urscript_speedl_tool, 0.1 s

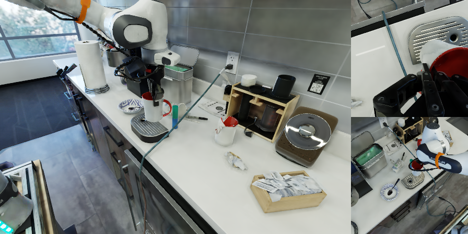R -78 325 619, -3 100 5, -39 -6 92, 6. Camera 511, 0 54 84, 100 -1 0

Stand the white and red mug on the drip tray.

speedl(in_tool([0.026, 0.044, 0.034, 0.01, 0.00, -0.08]), a=5)
rq_move(255)
